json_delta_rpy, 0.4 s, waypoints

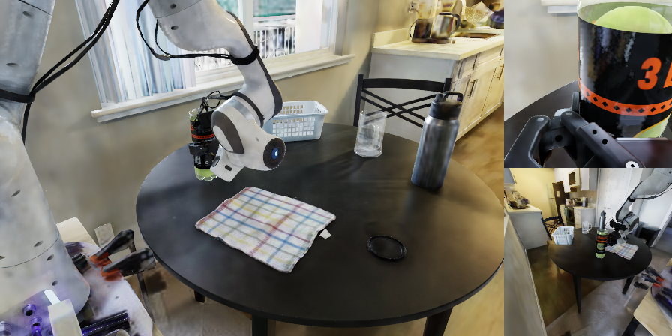R 500 200 126, 8 96 -25, 100 -8 -1, 76. Camera 13 -577 505, 59 67 -46, 74 -67 -3

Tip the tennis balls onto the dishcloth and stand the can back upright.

{"arm": {"position": {"x": -25.7, "y": -70.6, "z": 38.4}, "rotation": {"roll": -10.3, "pitch": 2.7, "yaw": -3.1}, "grip": 0.40}}
